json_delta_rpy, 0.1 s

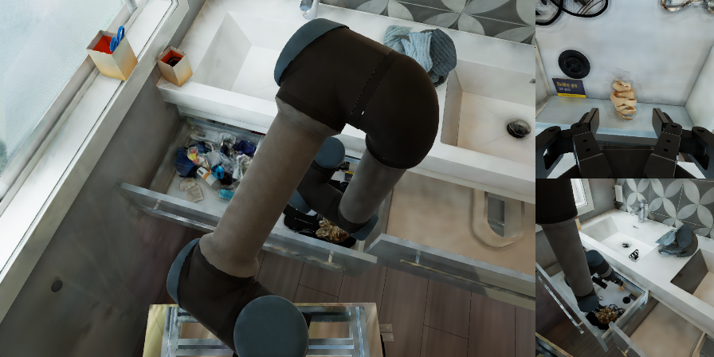R 529 -7 -159, 37 0 -93, -9 100 -3, 60. Camera -12 -7 814, 41 15 -90, 31 -95 -2

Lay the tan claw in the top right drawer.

{"arm": {"position": {"x": 4.5, "y": -0.5, "z": -11.5}, "rotation": {"roll": -0.4, "pitch": -0.1, "yaw": 1.2}}}
